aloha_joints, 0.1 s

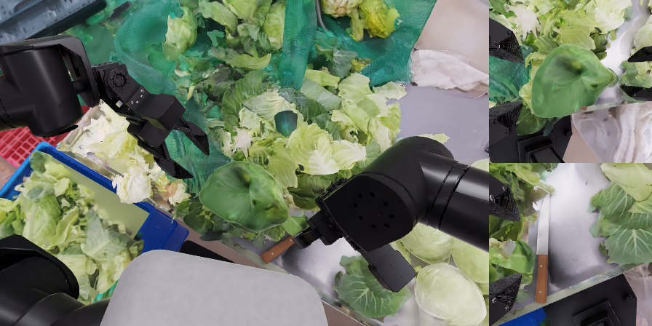R joints 51 -152 -55 -120 43 -56 25, 313 -98 129, 3 4 -100, -89 45 -1, 71. L joints 55 94 56 -135 44 32 -59, 317 184 176, -6 -58 -81, -99 11 -1, 53. Camera 162 -2 813, 30 14 -94, 43 -90 0
[0.955, 1.637, 0.980, -2.360, 0.768, 0.558, -1.029, 0.58, 0.883, -2.649, -0.965, -2.095, 0.758, -0.985, 0.436, 0.77]

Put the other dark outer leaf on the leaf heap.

[0.955, 1.637, 0.980, -2.360, 0.768, 0.558, -1.029, 0.59, 0.886, -2.687, -0.965, -2.122, 0.703, -0.928, 0.492, 0.78]
